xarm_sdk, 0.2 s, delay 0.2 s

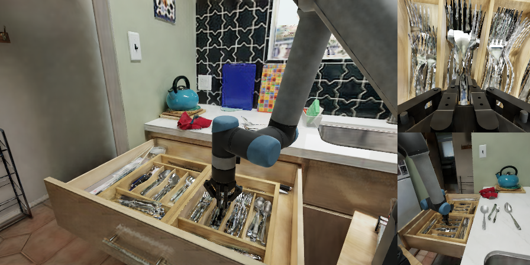R 458 91 -142, 2 -3 -100, -89 -46 0, 8. Camera 131 525 301, 67 -67 -33, -71 -71 -1
arm.set_servo_cartesian([457.9, 90.8, -141.9, -179.8, -2.1, -62.9])
arm.set_gripper_position(85)

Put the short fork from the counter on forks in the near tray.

arm.set_servo_cartesian([456.7, 90.8, -143.9, -180.1, -2.0, -63.1])
arm.set_gripper_position(2)
